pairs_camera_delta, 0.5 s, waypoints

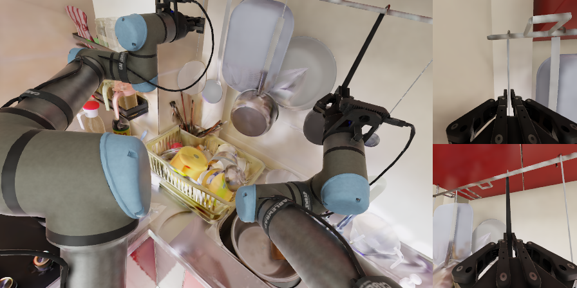R 329 -135 556, 33 -77 55, 94 30 -14, 14. L -55 -419 724, 51 -51 69, 85 43 -31, 11. Camera 772, 15 -77 -62

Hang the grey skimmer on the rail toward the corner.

R: position x=+0 y=+2 z=+1 rotation rx=-0.2 ry=+0.0 rz=+0.0 grip=+15 | L: position x=-1 y=+2 z=+0 rotation rx=-0.2 ry=-0.1 rz=+0.1 grip=+12
